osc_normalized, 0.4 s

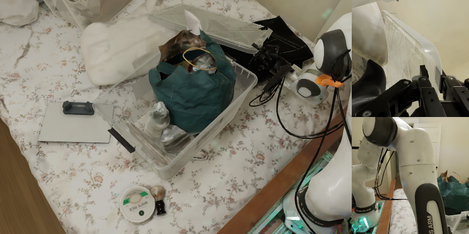R 568 -315 205, 98 13 12, -6 -41 91, 15. Camera 186 427 1069, 35 -29 -89, -64 -77 -1

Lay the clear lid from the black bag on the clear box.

[0.008, -0.016, 0.019, -0.002, -0.003, -0.006, 1.00]
